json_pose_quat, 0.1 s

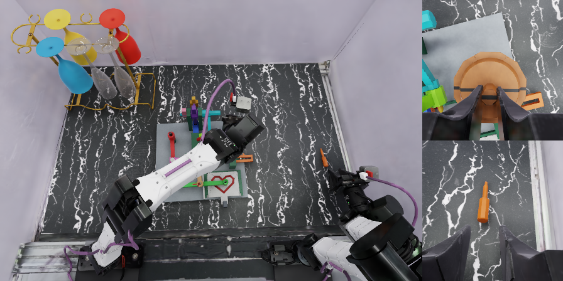R 257 -461 61, 97 5 -25, 6 -100 3, 34. L 376 -94 128, 69 -15 -71, -21 -98 0, 16. Camera 73 -3 839, 37 -2 -93, -2 -100 1
{"right": {"position": [0.257, -0.461, 0.061], "rotation": [0.006, -0.789, -0.036, -0.613], "gripper": 0.034}, "left": {"position": [0.376, -0.094, 0.128], "rotation": [0.040, 0.919, -0.095, 0.380], "gripper": 0.016}}

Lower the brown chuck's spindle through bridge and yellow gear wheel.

{"right": {"rotation": [0.006, -0.789, -0.037, -0.613]}, "left": {"position": [0.377, -0.095, 0.120], "rotation": [0.043, 0.918, -0.094, 0.382], "gripper": 0.011}}
